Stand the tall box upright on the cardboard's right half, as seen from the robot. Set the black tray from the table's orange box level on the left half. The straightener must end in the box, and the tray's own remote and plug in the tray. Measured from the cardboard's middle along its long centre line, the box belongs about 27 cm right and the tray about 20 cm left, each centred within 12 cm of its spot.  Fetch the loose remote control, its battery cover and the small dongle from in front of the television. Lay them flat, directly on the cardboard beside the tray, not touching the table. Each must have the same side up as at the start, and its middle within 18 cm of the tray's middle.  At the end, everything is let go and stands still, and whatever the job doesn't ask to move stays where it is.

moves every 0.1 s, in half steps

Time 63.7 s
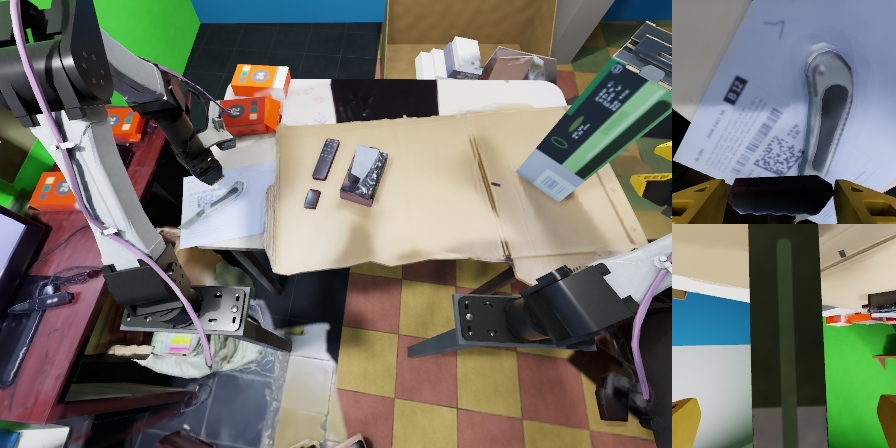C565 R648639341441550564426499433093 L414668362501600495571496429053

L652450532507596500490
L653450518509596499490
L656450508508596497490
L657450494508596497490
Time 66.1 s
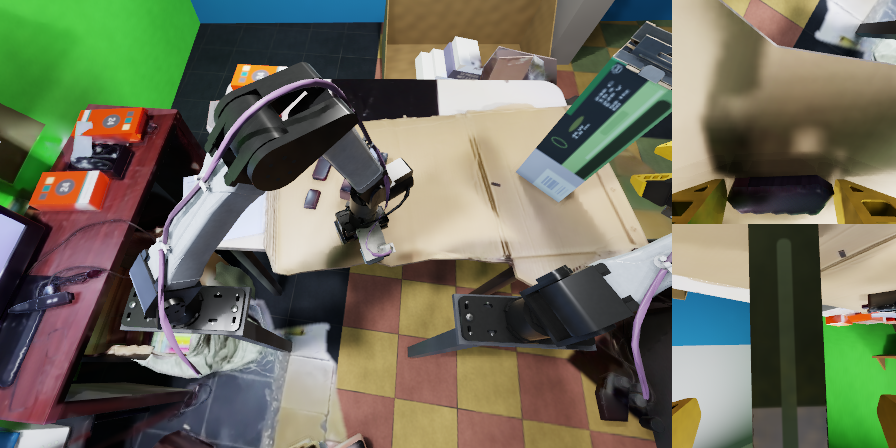C565 R648639341441550564426499433093 L508683325498600499407498463053

L502514503
L504506502
L504502502
L504498502
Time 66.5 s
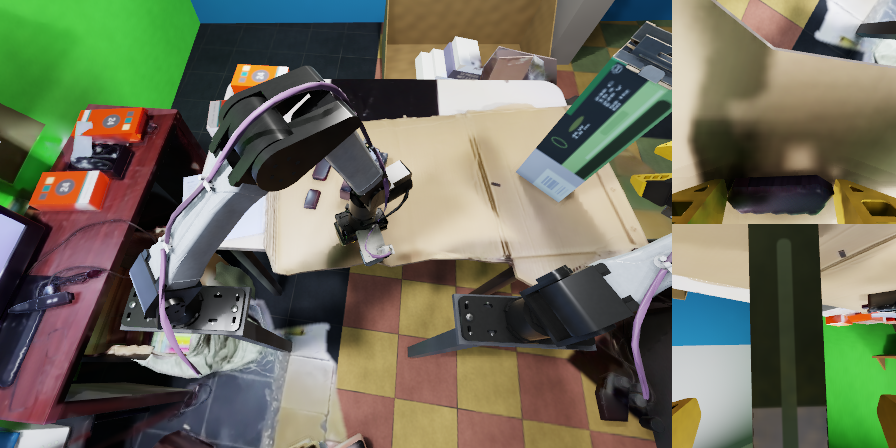C565 R648639341441550564426499433093 L508684324498600499407498463053

L505498504
L505498504
L504498502
L504498502
L504498502
L504498502
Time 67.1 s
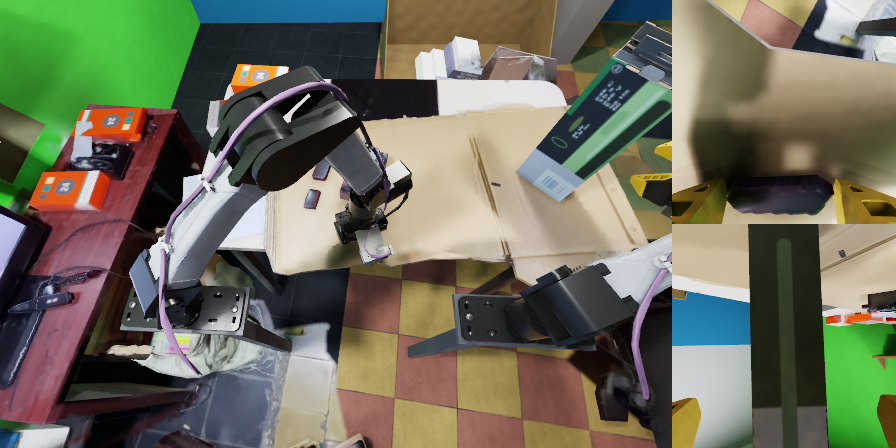C565 R648639341441550564426499433093 L508684324498600499406498465053

L504498502
L504498502
L504498502
L506498501
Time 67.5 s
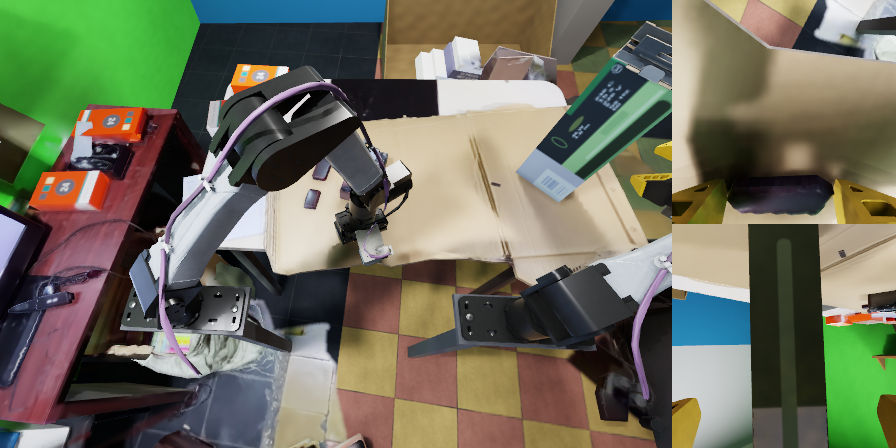C565 R648639341441550564426499433093 L508684325498600499406498466053

L504498500499500498525
L506498501499500498525
L503498501499498498517
hold
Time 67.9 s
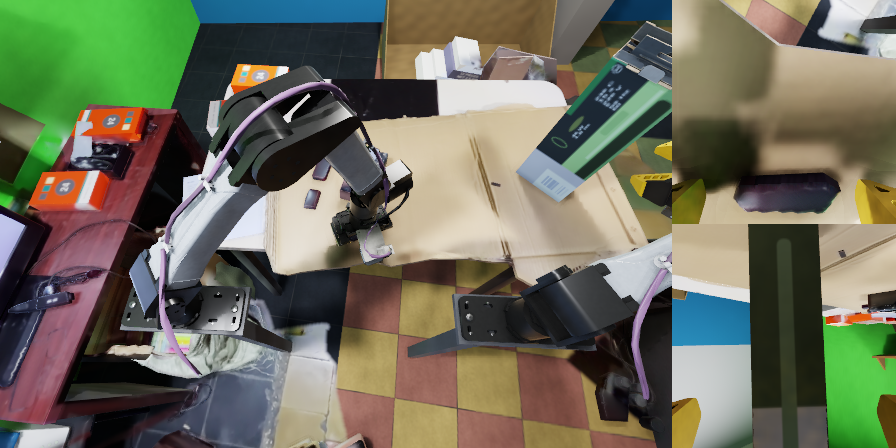C565 R648639341441550564426499433093 L509684325499600500406499466076

L498498497
L498498497
L498494497
L498488497
L497474495
L498460497
L496430493
L496400493
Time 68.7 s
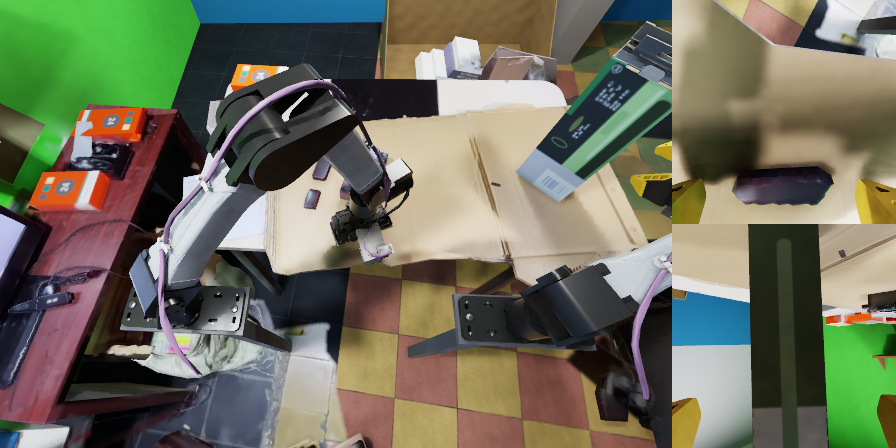C565 R648639341441550564426499433093 L509681325499600500406499466076

L489372490
L474364481
L455380469494500506500
L445396461494500509500
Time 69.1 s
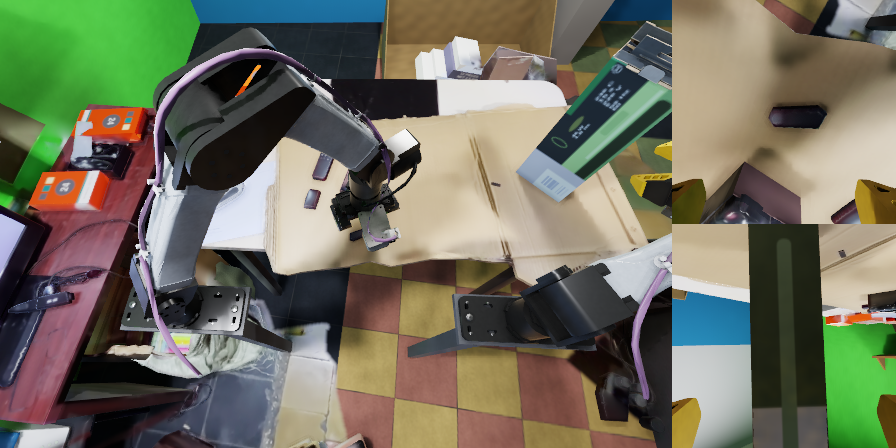C565 R648639341441550564426499433093 L510664326503600503406504466076

L442420461492500510500
L447434465492500510500
L459458472494500509500
L469474477494500509500
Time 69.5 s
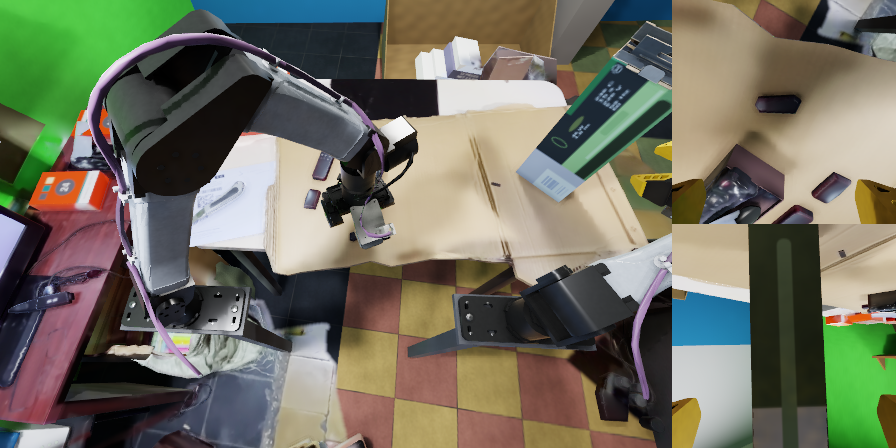C565 R648639341441550564426499433093 L506653323501600502406502466076

L473486479495500508500
L476488484494498506500
L480488487
L480488487
